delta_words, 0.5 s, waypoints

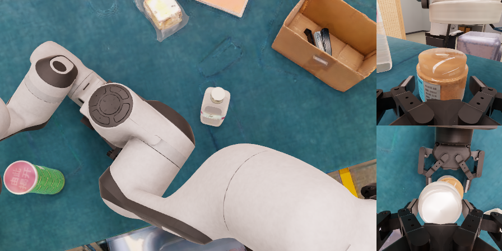R -116 939 137, 0 100 -1, 59 0 81, 68. L -107 1049 155, 76 24 -61, -62 0 -78, 85. Camera 1077, 0 98 17, 100 0 0

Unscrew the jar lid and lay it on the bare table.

R left 49 down 22 near 72 cw 14 close 40 L left 9 up 4 away 9 tipaway 0 open 1
